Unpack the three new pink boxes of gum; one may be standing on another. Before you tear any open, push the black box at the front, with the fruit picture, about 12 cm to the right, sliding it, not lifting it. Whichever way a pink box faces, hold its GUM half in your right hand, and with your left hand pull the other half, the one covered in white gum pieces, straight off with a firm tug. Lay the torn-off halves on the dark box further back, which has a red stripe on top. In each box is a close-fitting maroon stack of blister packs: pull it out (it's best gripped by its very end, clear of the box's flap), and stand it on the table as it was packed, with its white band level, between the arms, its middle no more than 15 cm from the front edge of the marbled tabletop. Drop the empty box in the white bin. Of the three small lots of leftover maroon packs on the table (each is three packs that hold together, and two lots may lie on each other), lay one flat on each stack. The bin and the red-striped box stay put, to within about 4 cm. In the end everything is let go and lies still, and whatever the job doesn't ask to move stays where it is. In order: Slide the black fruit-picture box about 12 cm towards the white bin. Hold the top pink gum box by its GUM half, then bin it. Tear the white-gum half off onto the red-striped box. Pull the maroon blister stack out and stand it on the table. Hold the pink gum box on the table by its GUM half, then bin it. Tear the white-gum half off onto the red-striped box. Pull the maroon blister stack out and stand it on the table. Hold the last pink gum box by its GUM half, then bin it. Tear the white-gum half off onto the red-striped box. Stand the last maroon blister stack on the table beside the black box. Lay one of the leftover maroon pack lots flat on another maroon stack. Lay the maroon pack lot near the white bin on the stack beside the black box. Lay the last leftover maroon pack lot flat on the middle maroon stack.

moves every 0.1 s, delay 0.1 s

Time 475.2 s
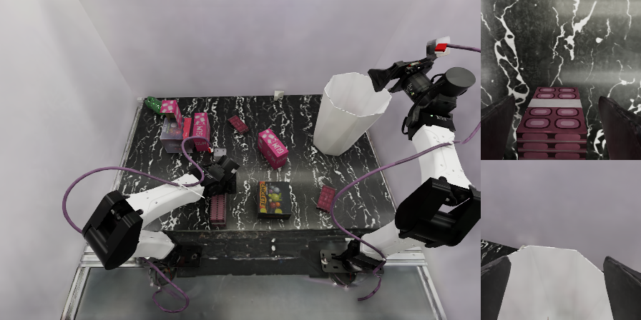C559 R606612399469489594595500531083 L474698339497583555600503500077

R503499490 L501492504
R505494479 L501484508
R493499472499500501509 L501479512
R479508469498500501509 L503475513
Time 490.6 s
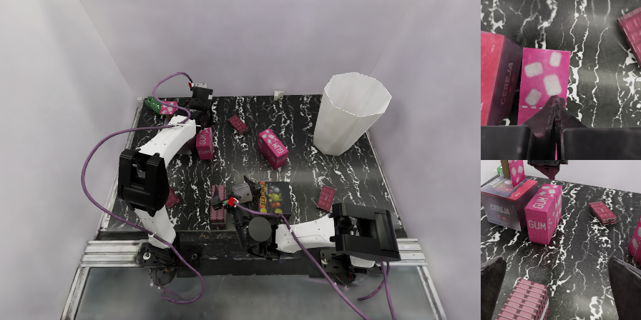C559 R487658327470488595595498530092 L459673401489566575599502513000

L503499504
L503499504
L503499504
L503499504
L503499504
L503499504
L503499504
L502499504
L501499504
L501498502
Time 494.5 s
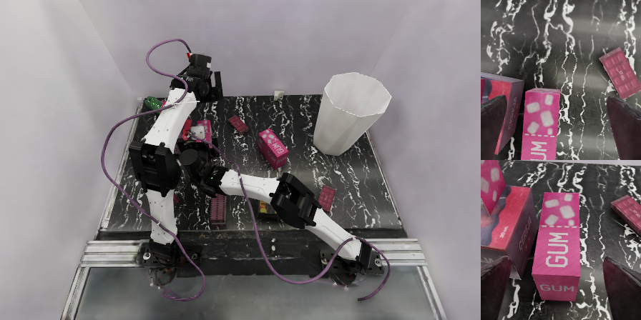C559 R457673378491510599600501509083 L460655415490565575599501512092

R505514513496503496500 L500502500
R504512511497503497500 L500502500
R503510511497503497500 L500502500
R502510512497503498500 L500502500
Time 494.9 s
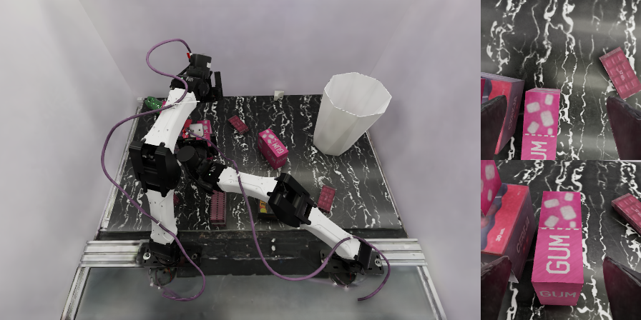C559 R456675381492512599600500508083 L460655415490565575599501512092

R503511513497503498500
R506511511497503497500
R507511509498502497500
R507509507498502497500
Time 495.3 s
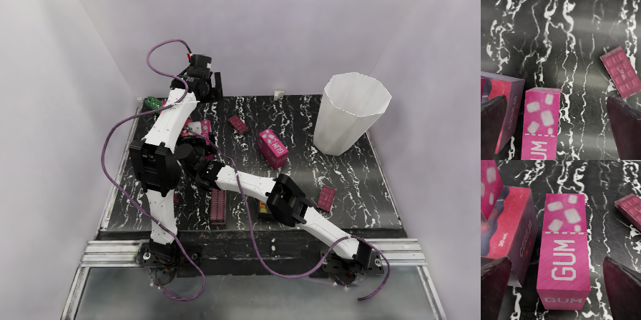C559 R455676383493513599600500507083 L460656415489566575599502513092

R506507505498502498500
R506507505499502498500
R506506505
R506506505
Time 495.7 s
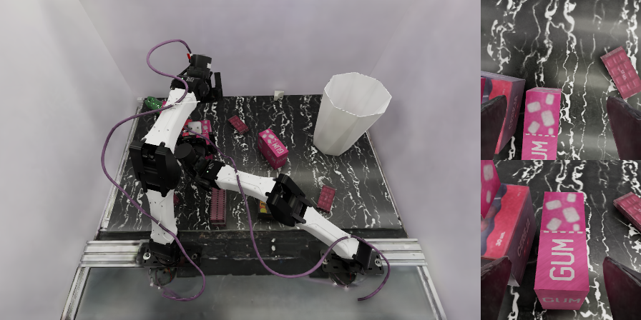C559 R456677383494514599600499507083 L460656415489565575599502513092

R505505504
R504504503
R502503500
hold
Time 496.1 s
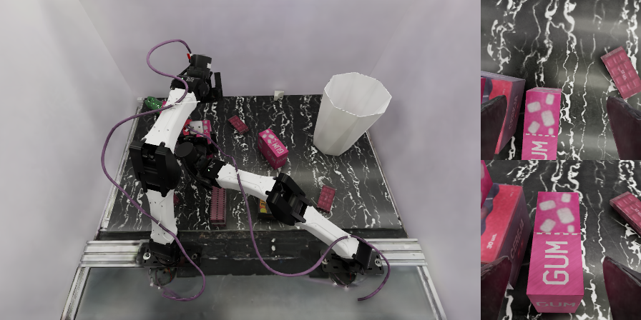C559 R457678385495515599600498505083 L460656415489565575599502513092

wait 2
R500508501
R499516502
R498527505
R498536507
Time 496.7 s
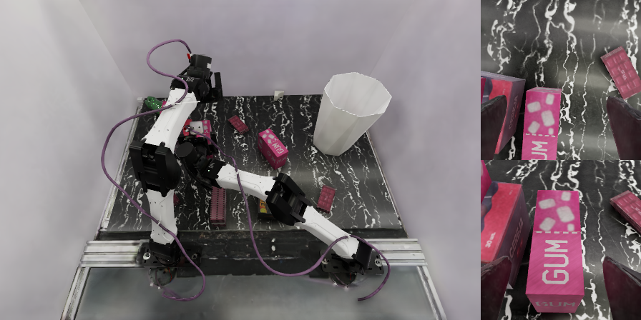C559 R457681385495515599600498505083 L460656415489565575599502513092

R499535507
R500528507500501501500
R500512505501501502482
R499501504501501503482
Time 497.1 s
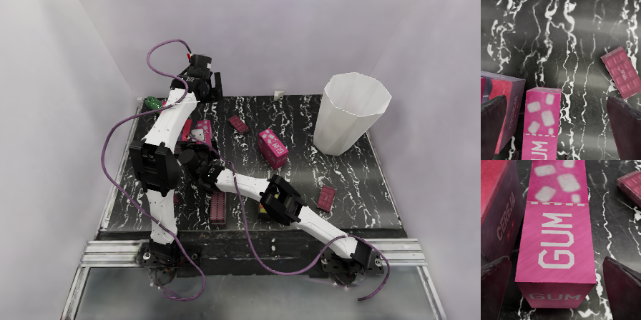C559 R457693386496517598600494505077 L460656415489565575599502513092

R498493503502500504487
R498490503502500504500
R498490503502500504500
R498491503502500504500
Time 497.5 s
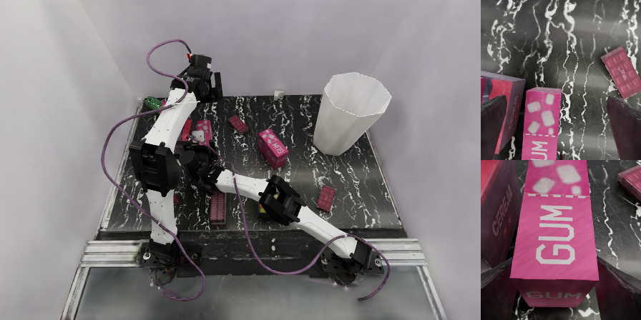C559 R457693386496517599600495505065 L460656415489565575599502513092

R499492503502500503460
R499493503501500503460
R500494502501500502460
R500494502501500502460
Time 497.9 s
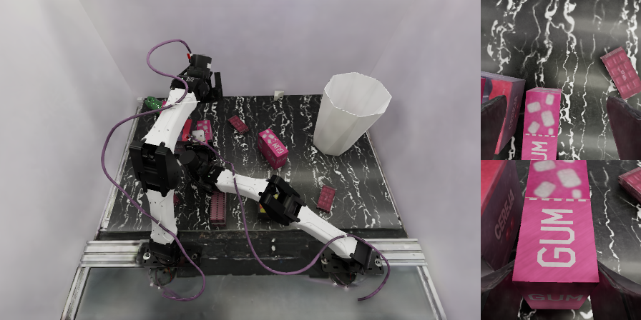C559 R457693386496516599600496505055 L460656415489565575599502513092

R500495502501500502460
R500484501
R500473501
R505464490501496502490
R511455480501493502490
R513452475501491501490
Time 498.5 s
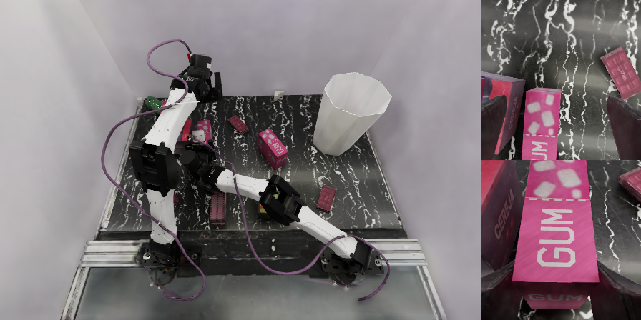C559 R458693385493517598600496507055 L460656415489565575599502513092

R513444469502490502490 L500500493499498499500
R508439466504487506490 L500500487497496499500
R507434461505485508490 L499499481496494499500
R500435470506489510490 L499494483498495499500
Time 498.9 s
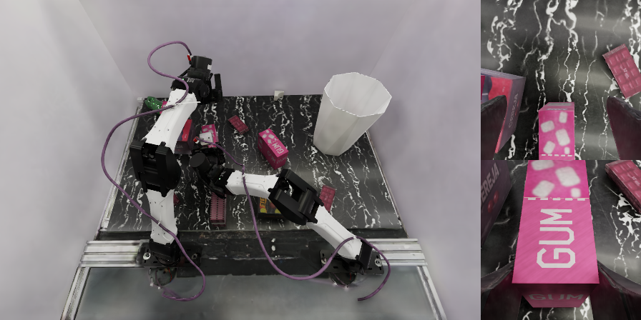C559 R468691377487524596598489516054 L459658414487567573599502515092

R496430469507488512490 L499492473496493498500
R495428467508487513490 L499490463494491498500
R504430460507485511490 L498484455494488497500
R501433470507489511490 L498479462497490497500
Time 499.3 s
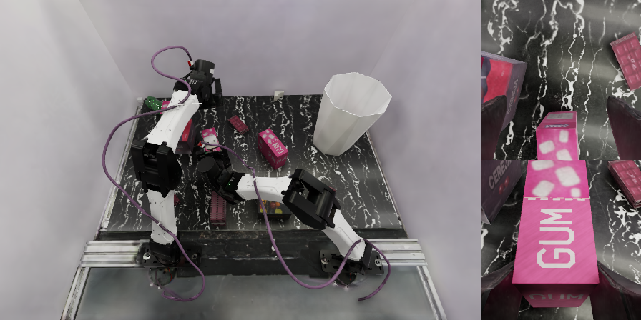C559 R470686369478525594596490525054 L460661409484571568598503520092

R493436482508492513490 L497478471499492498500
R494436481508491514490 L496481466497490498500
R502440471506488511490 L495486456494487497500
R508440464505487509490 L496486449493486497500
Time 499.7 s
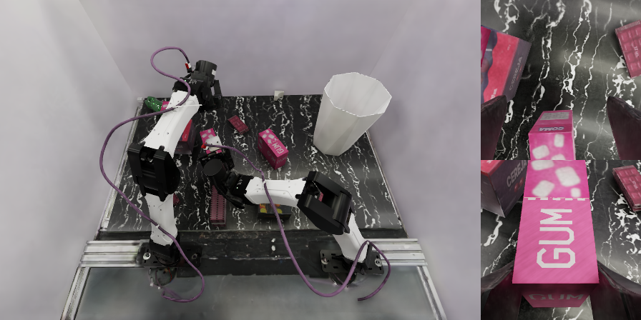C559 R472679363470524592594492533054 L460659403480574564596503527092

R505433464506487511490 L497485442493485496500
R500432468507488512490 L496486442493484496500
R499442474506490511490 L495489447493485496500
R497455482506493509490 L497496455495488498500
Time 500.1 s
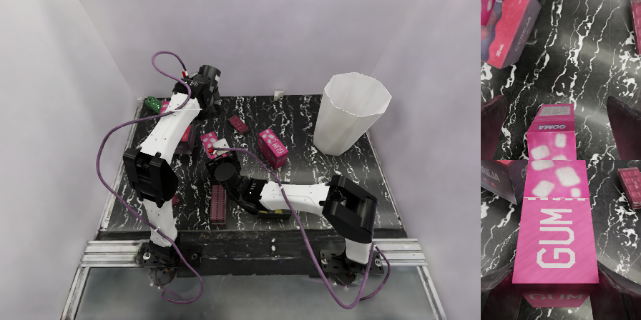C559 R476670354459523588590494543054 L460658389475580555592502540092

R496464488505495508490 L498502462496491499500
R495468491505497508490 L499503468497494500500
R495467492505497508490 L500499475500496499500
R494465493505497509490 L499496480501496499500
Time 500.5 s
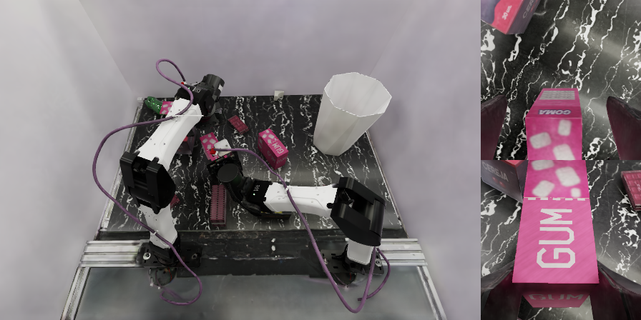C559 R476670353458524587589494545054 L461663381472583549590504544092

R494464493506497509490 L499494483502497500500
R495466493505498509490 L500490489504497499500
R496470496505499508490 L500491490504498500500
R497480499503500506490 L500491490504498500500
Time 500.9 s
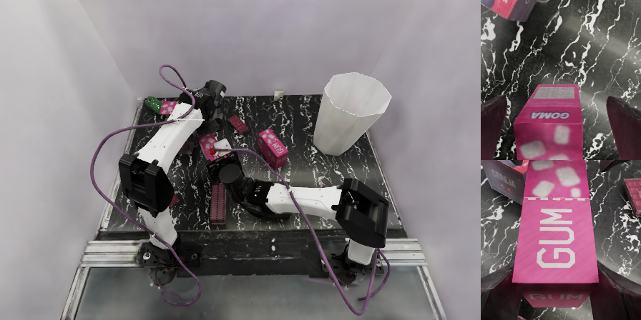C559 R475663351454518587588497547054 L462665378472583548589504545092

R499492502502500503490 L500492489504498500500
R500503503 L500492489504498499500
R500506502 L499490491504498499500
R500506501 L498489492503498500500
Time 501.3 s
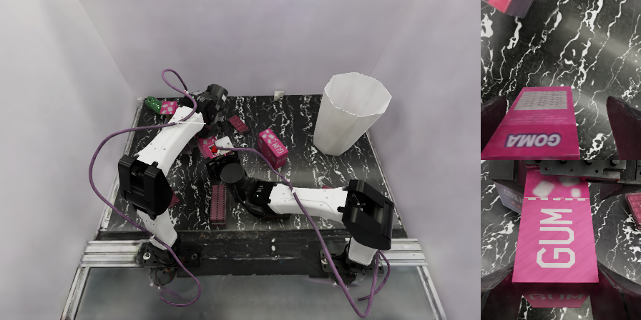C559 R474660351453515587588499547054 L462666376472583549589503546092

R499506500 L498489493
R499506501 L498489493
R499506500 L498489493
R499506501 L497489494
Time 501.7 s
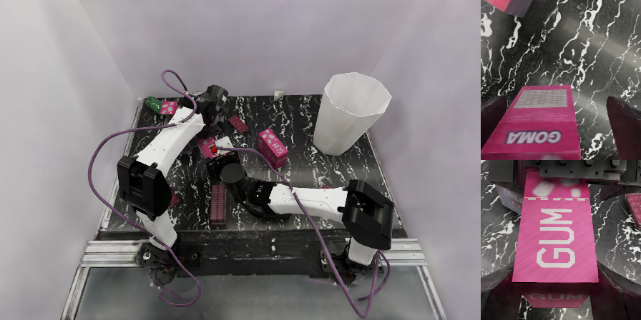C559 R474660351453515587588499547054 L463666376472582549589503546092

R499506500 L497490494
R500506501 L497491494
R499506500 L497495495
R499506500 L498499497
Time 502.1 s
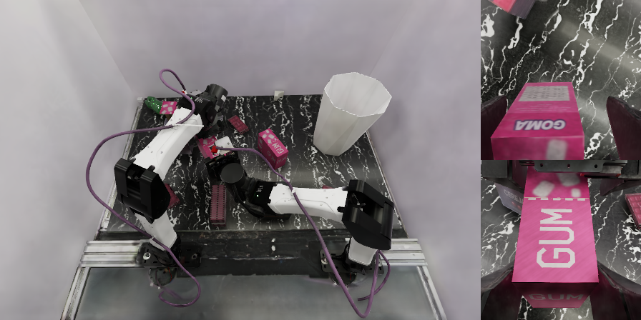C559 R474660351453514587588499547054 L462663375471581551588502547092

R499506500
R500505500
R500502500
hold
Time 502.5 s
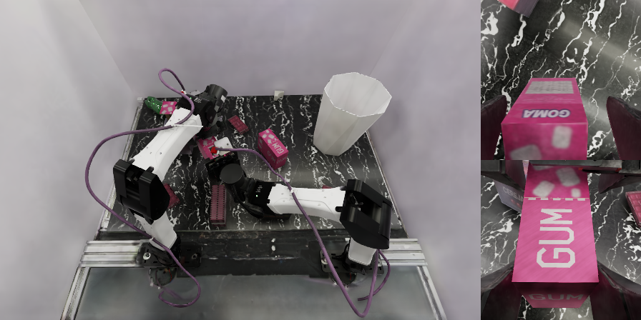C559 R474661351453515587588499547054 L462663374471581550588503547092

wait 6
L498495500502499499500
L495490498503497499500
L495490498503497500460
L496490498503498500460
L497490498503498500460
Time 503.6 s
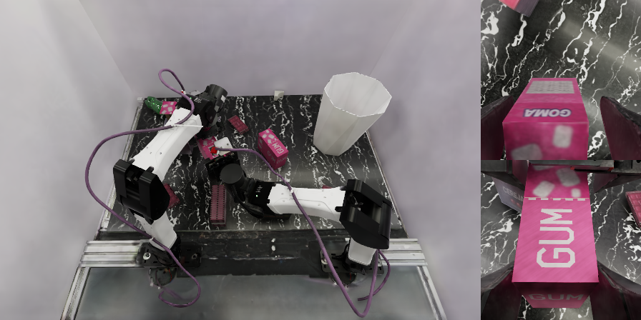C559 R474661351454515587588499547054 L461663374470581550588503548067

L498490499503498498460
L498490499503498498460
L498490499503498498460
L499491499503499498460
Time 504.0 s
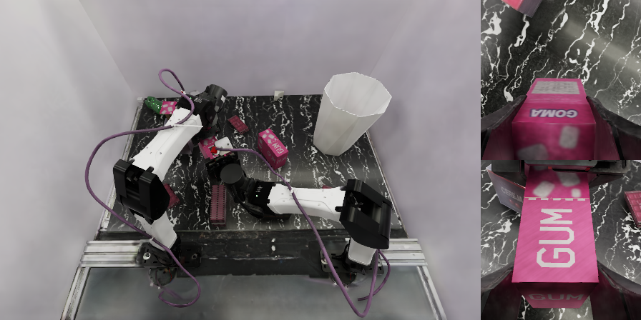C559 R474661351454515587588499547054 L461663374469581550587504548054

R507501487 L492490512503499498490
R515502474 L486491526503499498490
R523504463 L480492538
R524506464498501497490 L478495544504499500490
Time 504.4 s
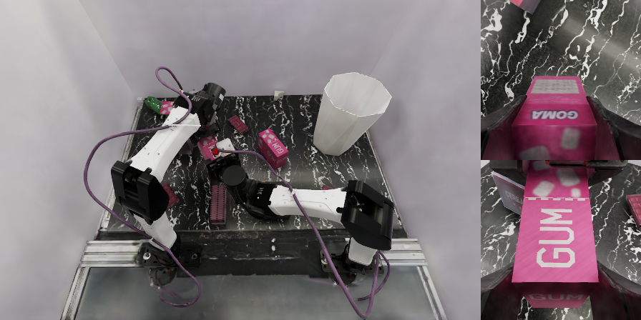C559 R475660349452512587588500548054 L461661372472584547588502548054

R521509469497502495490 L467497562508497503490
R516511476497503494490 L463497566513495507490
R512512480497502494490 L462494566517494509490
R511512481497501493490 L463493562520494511490
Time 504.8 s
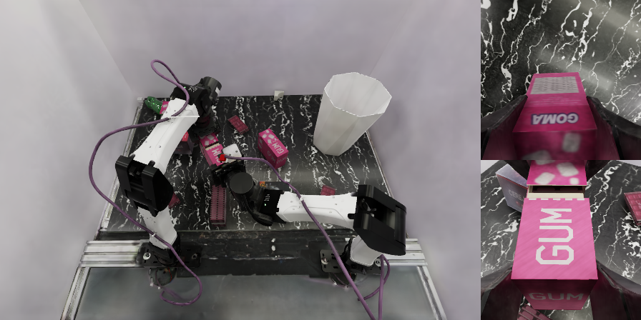C559 R478659345453510588588502547054 L462662372481591537589501545053

R513511479497501493490 L459490572520495512490
R513511479497501493490 L459490573520495512490
R513511479497501493490 L459490572521495512490
R511513479496500492490 L459492567522494512490
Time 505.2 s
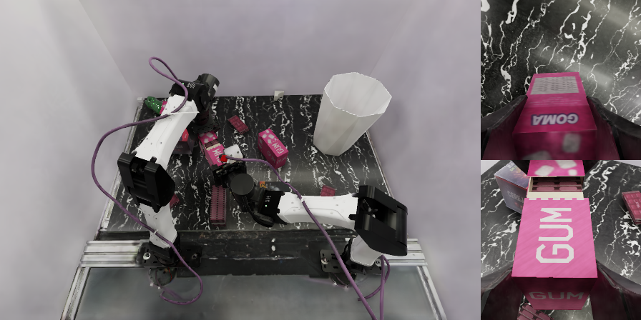C559 R479658344454510588589503546054 L461662375482592536589500545054

R511513478497500492490 L456492573521494512490
R512512482497500493490 L463495563517495511490
R513509492498502495490 L481504543507500507490
R512500499499503498490 L480514527499509506490
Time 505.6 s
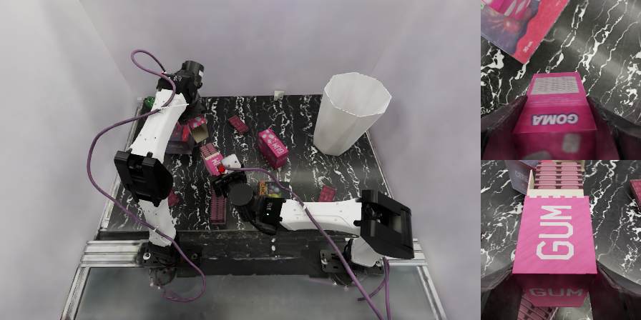C559 R479663337451516586586498550054 L449655392471580552584496554053

R510493502500504501490 L472514522496515504490
R509490502500504502490 L462513513496521504490
R509490503501504502490 L457512504496525502490
R509490503501504502490 L473513500497524502490
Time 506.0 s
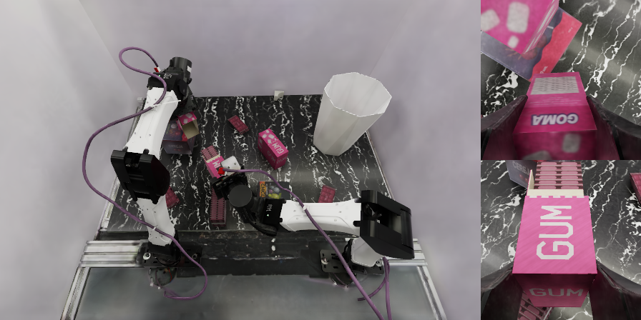C559 R480664337451517586587497550054 L439656394472580553588499547053

R508490502501503502490 L478506494498527501490
R506493502 L478500495501529500490
R504499501 L483503497500526500490
R502504501 L475505495500526500490
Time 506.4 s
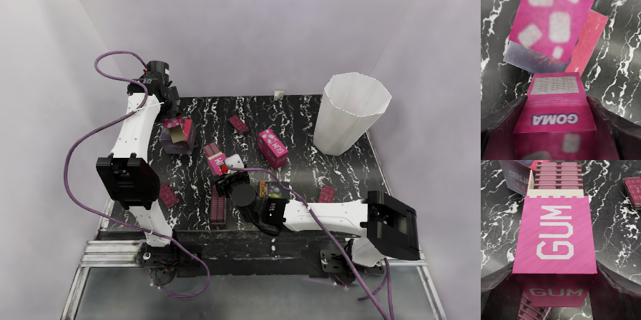C559 R481660337453514587588499548054 L429656390482582555595501531053

R500506501 L476507495500528500490
R500504501 L481510495499526500490
R499502501 L483511504500524500490
R499502501 L490513514500522500490
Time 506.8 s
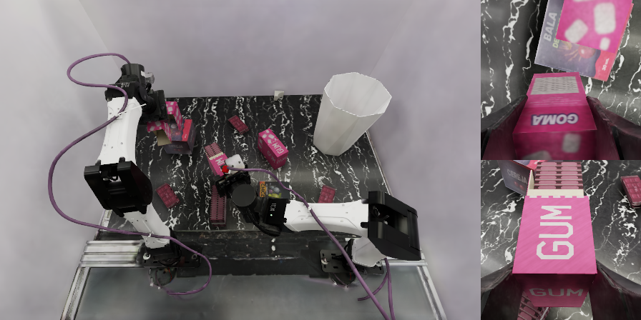C559 R482661337453515587588499547054 L418655387490582556599501516053

R499502501 L493516519500521499490
R498502500 L496516520500518499490
R498502500 L498520521499514499490
R498502499 L501522520498510499490
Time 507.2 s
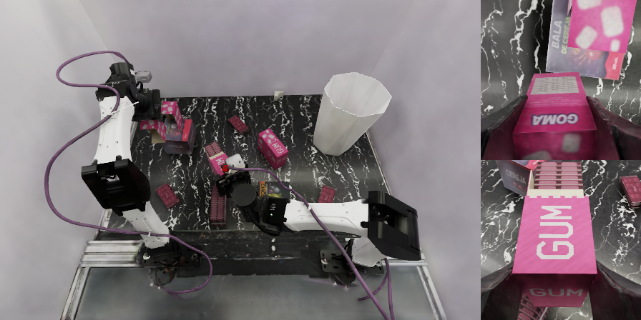C559 R482661337454515587588499547054 L415655389497581558600502503053

R498502499 L504521521498509499490
R498502499 L504520520499508498490
R498502499 L504520520499507498490
R498502499 L504520519499507498490
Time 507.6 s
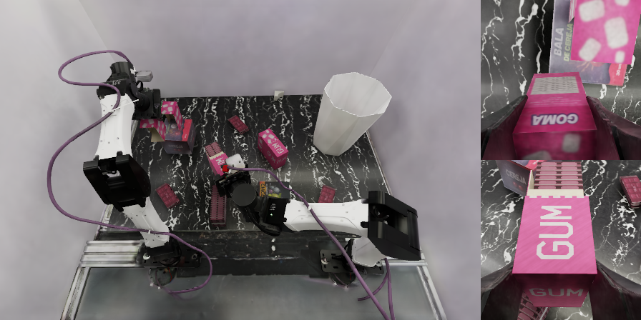C559 R482661337454515587588499547054 L414657392498582558600502501053

R498502500 L504519520499507498490
R498502500 L504518517499506498490
R499502500 L504517515499506498490
L505517512499506498490
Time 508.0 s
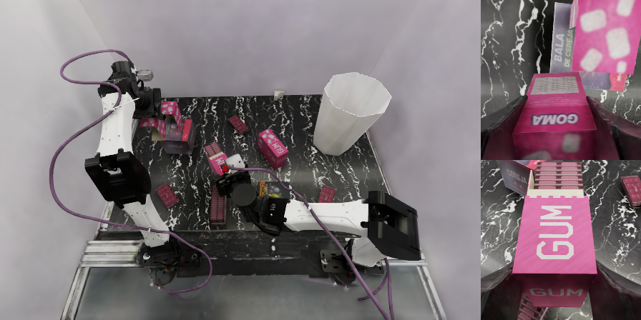C559 R482661337453515587588499547054 L414657394498582558600502501053

L505516512499506498490
L505517512499506498490
L505517512499506498490
L504515511499506499490
L503510508500505499490
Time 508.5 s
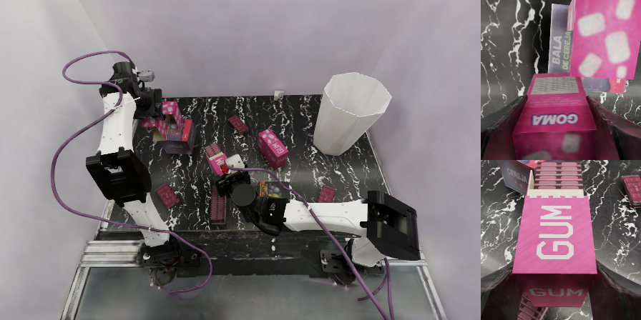C559 R482661337453515587588498548054 L414661396500583556600500499053

L502503505501503500490
L502497502
L501497500
L501498499
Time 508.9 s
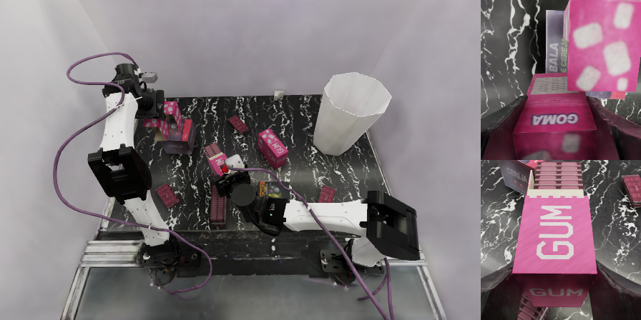C559 R482661337453515587588498548054 L415662397502582557600500496053

L501499498
L500499498
L500499498
L500499498
L500499498
L500499498
L500499498
L500502499497500500490
L500504501494499500490
L499506502491499501490
L499512504489499501490
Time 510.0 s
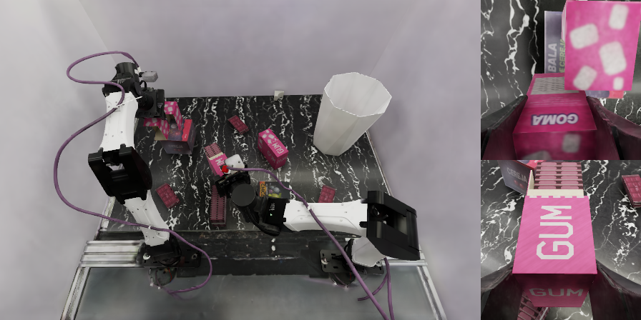C559 R482661337453515587588498548054 L415659399502582557600501495053

L498521501485499500490
L498525497484499500490
L498524495486499500490
L498522492488499500490
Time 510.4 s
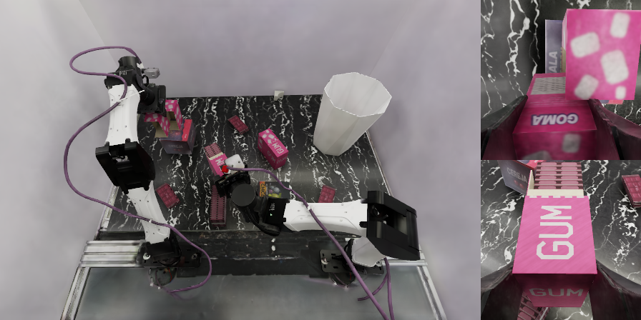C559 R482661337453515587588498548054 L415662401502586550600500495053

L499519492491499500490
L498517495494499501490
L498518497495499501490
L498520497495499501490
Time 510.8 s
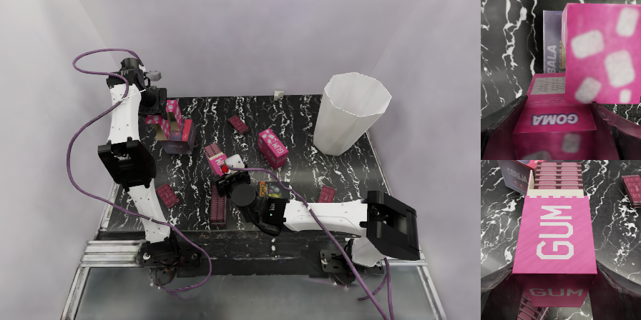C559 R482661337453515587588498548054 L416665400502588547600500495053

L498518498496499501490
L497515500
L497511500
L498508500
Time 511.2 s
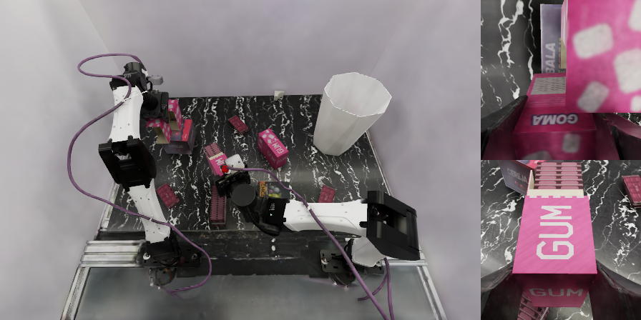C559 R482661337453515587588498548054 L416669399502590544600500495053

L498505500500499501526
L498504499500499501526
L498503499499499501524
L498499499
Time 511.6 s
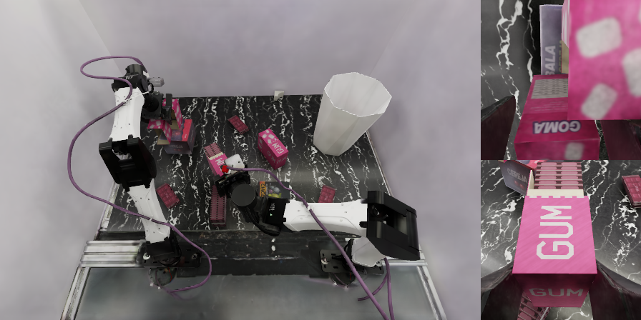C559 R482661337453515587588498548054 L416671399502590543600500495078

L498497499
L498497499
L499497499
L499487494
